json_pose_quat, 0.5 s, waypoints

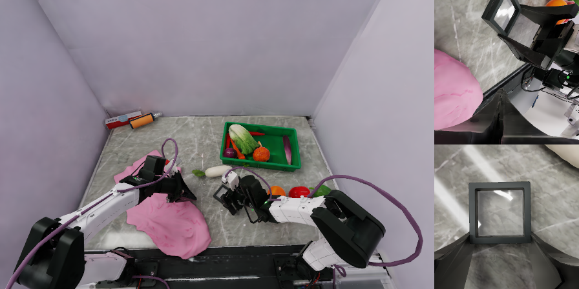R 264 -63 19, 50 59 -63, 76 -64 0, 68. L 233 81 118, 19 -75 -64, 9 -63 77, 0. Camera -73 5 823, 62 -3 -79, -4 -100 1
{"right": {"position": [0.264, -0.063, 0.019], "rotation": [0.182, -0.818, -0.381, -0.391], "gripper": 0.068}, "left": {"position": [0.233, 0.081, 0.118], "rotation": [0.422, 0.900, 0.083, 0.065], "gripper": 0.000}}

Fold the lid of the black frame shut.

{"right": {"position": [0.264, -0.064, 0.054], "rotation": [0.181, -0.818, -0.381, -0.390], "gripper": 0.058}, "left": {"position": [0.234, 0.081, 0.118], "rotation": [0.421, 0.901, 0.083, 0.066]}}
